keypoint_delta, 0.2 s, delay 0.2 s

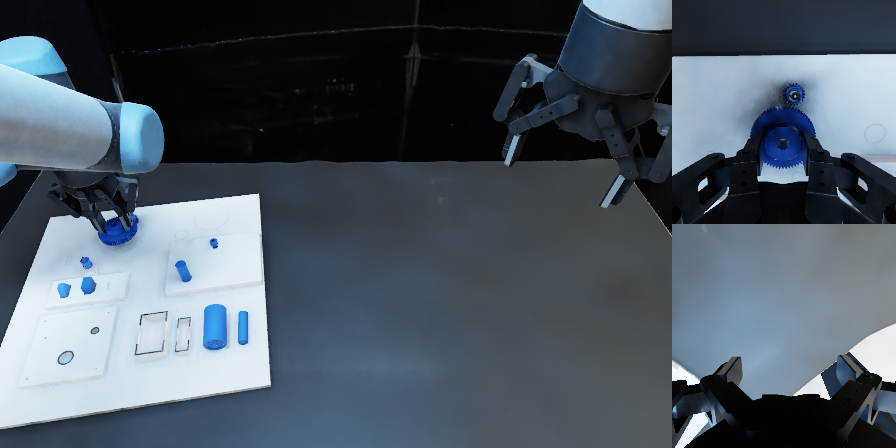R 210 283 325, -1 100 0, 77 1 -63, 85. L -381 542 517, 0 100 0, 99 0 14, 31. Camera 597, -1 73 68, 100 1 0

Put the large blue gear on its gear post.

R500500500 L501508500469501495531501504
